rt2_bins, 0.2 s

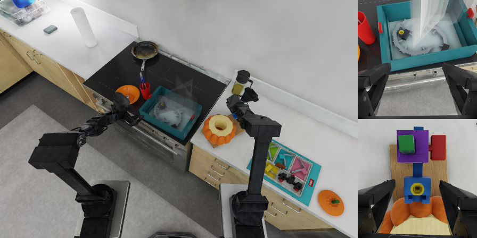R 516 -349 139, 22 -39 -89, -88 -48 -1, 66. L 427 208 250, 61 -51 -60, -64 -77 0, 78. Camera -99 -23 1082, 51 2 -86, 5 -100 1

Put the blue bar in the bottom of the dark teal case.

0 128 128 128 128 128 128 42 128 128 128 128 128 128 0
